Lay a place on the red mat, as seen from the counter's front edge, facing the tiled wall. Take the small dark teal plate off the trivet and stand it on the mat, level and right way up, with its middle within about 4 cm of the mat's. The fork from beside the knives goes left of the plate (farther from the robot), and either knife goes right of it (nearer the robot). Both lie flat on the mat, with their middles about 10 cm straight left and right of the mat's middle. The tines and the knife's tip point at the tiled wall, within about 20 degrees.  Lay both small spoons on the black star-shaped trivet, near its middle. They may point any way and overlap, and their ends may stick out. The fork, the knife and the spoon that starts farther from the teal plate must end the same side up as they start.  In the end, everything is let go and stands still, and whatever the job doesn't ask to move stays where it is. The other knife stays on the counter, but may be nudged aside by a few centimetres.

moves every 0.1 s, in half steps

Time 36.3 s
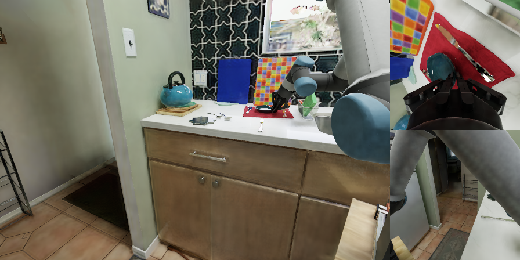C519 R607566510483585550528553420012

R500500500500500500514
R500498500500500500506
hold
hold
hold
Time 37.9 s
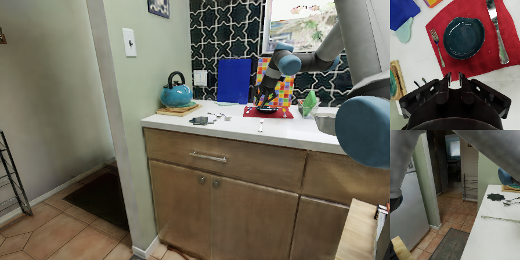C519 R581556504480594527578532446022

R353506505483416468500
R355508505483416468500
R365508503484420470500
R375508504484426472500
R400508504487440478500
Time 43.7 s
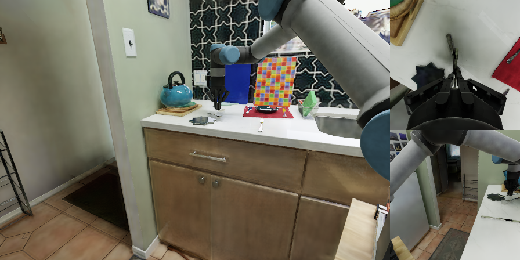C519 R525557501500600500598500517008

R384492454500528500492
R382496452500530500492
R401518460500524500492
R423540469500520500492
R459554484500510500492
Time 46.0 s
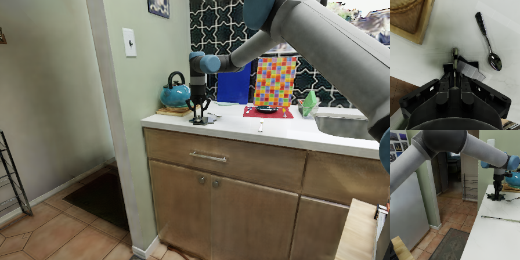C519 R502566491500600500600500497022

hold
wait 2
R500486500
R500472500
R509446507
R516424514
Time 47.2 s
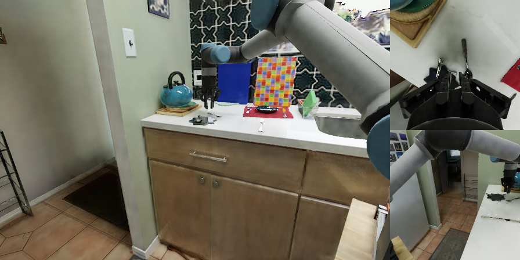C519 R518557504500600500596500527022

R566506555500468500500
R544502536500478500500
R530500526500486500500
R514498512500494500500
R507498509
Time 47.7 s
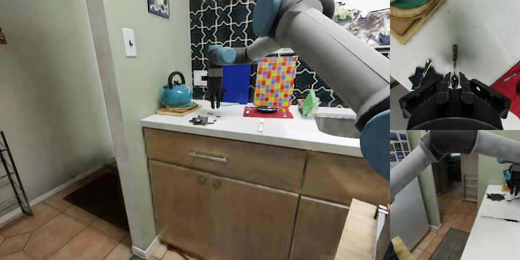C519 R526558510500600499591500541022

R505496505
R505496505
R505496503
R503496504
R503496504
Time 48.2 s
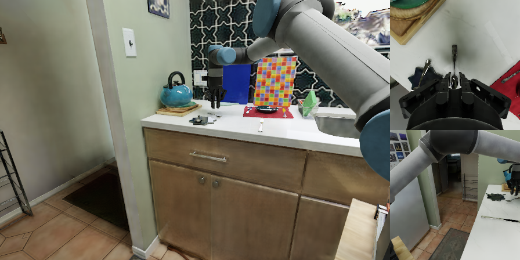C519 R526558511500600499591500541022

R500496502
hold
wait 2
R496516501
R492532501500502500500
R492550501
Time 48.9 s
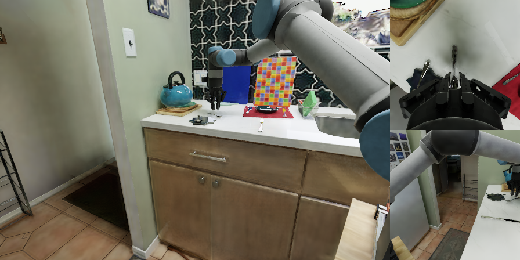C519 R526561511500600500592500540022

R492558499
R496550499
R495536497
R497518496
R497510496
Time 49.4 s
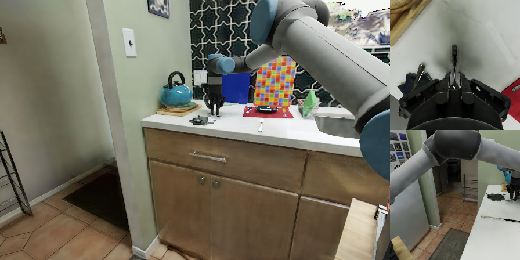C519 R525568512500600500592500540022

R497506496
R497506496
R497506496
R497506496
R498504498
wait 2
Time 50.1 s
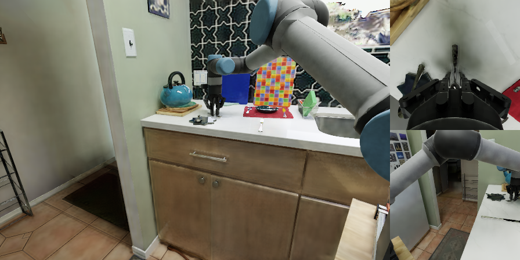C519 R525569511500600500592500540022

hold
hold
R500498500500500500478
R500498500500500500478
R500498500500500500479
R500498500502500500493
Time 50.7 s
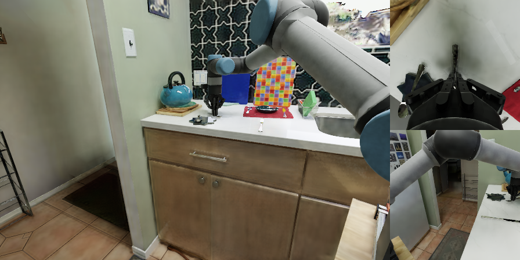C519 R525569511500600500592500540005

R500498500502500500495
R500498500500500500495
R500482500500500500495
R500464500
R490444485
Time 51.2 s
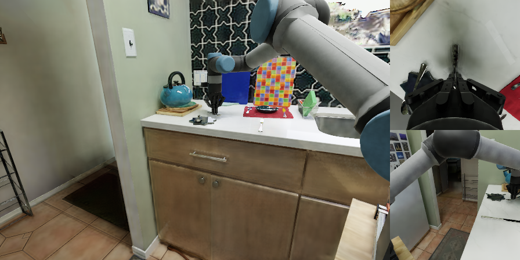C519 R525566511500600500592500540005

R480434473
R475448469
R480470475
R490490485
R497492494
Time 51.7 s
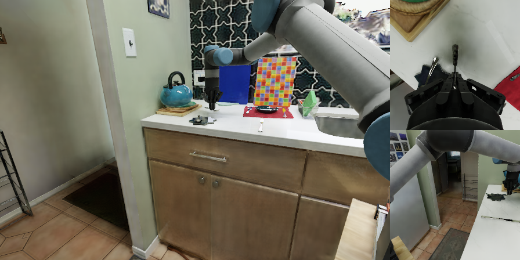C519 R521559505500600500592500540005

R500492502
R500492502
R500492502
R502494502
R502496500
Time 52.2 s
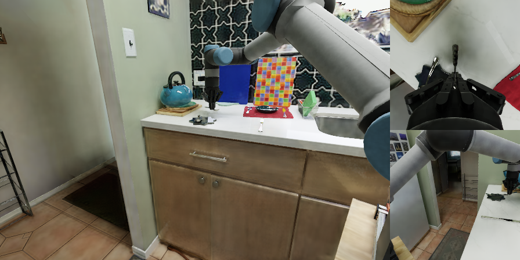C519 R521558505500600500592500540005

hold
hold
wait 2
R492498489500510500495
R486496476500520500495
R468494444500544500495
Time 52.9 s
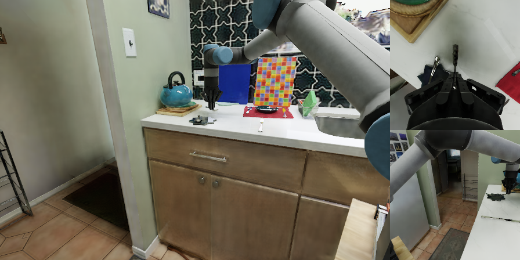C519 R519558502500600500595500532005

R456490421500560500495
R454506422500560500495
R465522438500546500495
R481542466500524500495
R489546481500510500495
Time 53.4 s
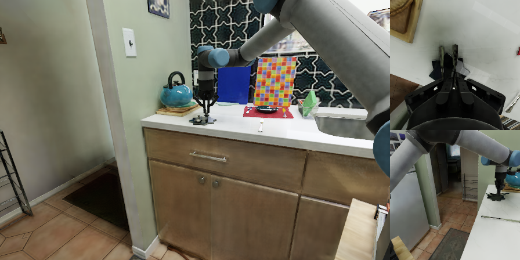C519 R512561489500600500600500496005

R495540495
R497532494
R497518496
R499514496
R499510496
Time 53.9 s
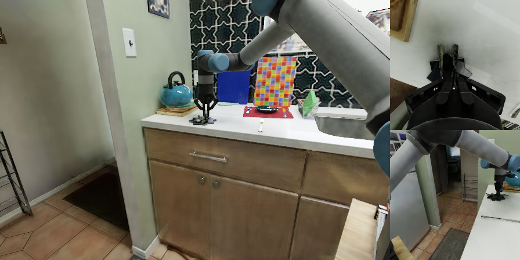C519 R512565489500600501600500496005

R500510498
R498508498
R498508498
R500506498
hold
hold
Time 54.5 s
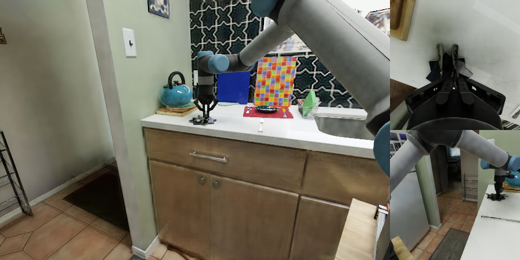C519 R512566489501600500600499496005

hold
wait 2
R500500500500500500517
R500500500500500500517
R500500500500500500517
R500500500500500500507
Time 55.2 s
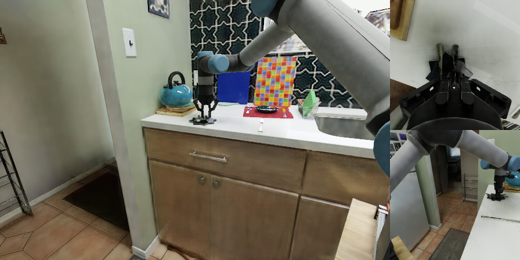C519 R512566489501600500600499496022

hold
hold
R500486500
R500472500
R502432498
R503400493
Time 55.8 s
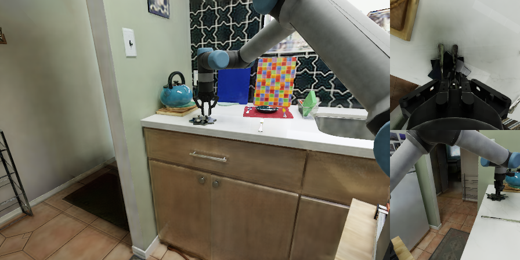C519 R512560488501600499600499496022

R516384473502500502540
R528390454502500502540
R534414445500500502540
R533436449500500500540
R525462464500500500540
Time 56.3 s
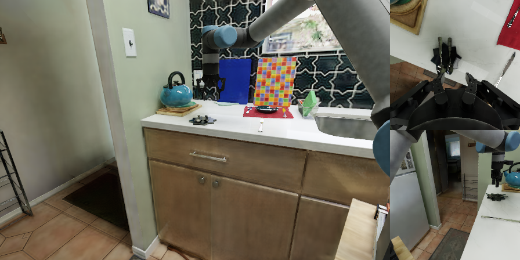C519 R518541478501600499600499497063

R519472475502500500528
R509484491502500502516
R505490495500500502505
R502494500
R504494499
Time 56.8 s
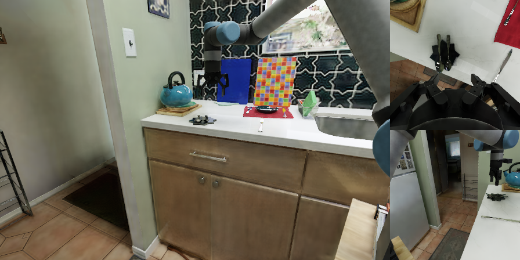C519 R519539476500600499600500497085

R502494502
R502494502
R500496500
hold
hold
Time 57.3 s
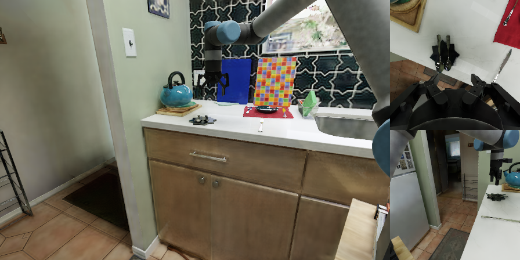C519 R519539476500600500600500497085

hold
hold
hold
hold
hold
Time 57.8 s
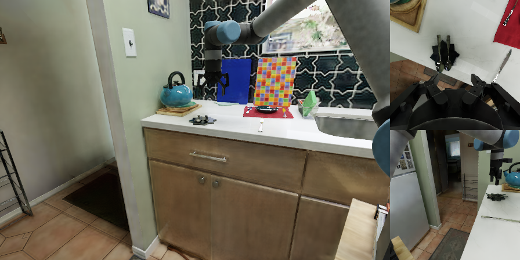C519 R519539476500600500600500497085

hold
hold
hold
hold
hold
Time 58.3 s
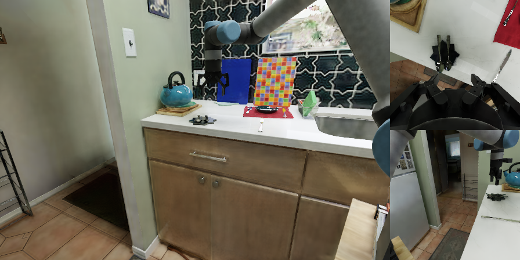C519 R519539476500600500600500497085

done
